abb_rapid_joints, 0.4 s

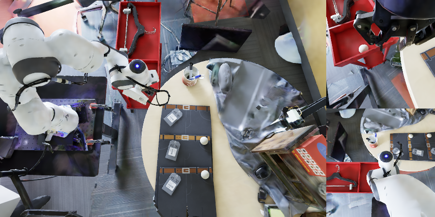R joints 36 22 -12 -140 13 160 -51, 448 177 50, 0 -1 -100, 89 -46 0, 56. Camera 559 -212 1197, 0 24 -97, 100 0 0
MoveAbsJ [35.6,21.9,-11.9,-139.9,12.8,160.0,-51.2], vmax, fine, tool0;
g_MoveTo 56.4;

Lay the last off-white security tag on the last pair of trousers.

MoveAbsJ [40.2,20.3,-3.6,-147.3,7.5,166.8,-55.0], vmax, fine, tool0;
g_MoveTo 56.0;
